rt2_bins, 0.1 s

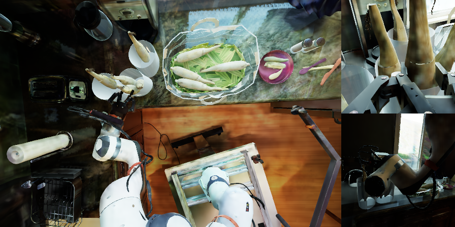R 638 277 383, 78 -60 -21, -62 -78 -8, 41. Camera 490 51 1066, -4 9 -100, -31 -95 -7

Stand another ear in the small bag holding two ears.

0 128 128 128 128 128 128 246
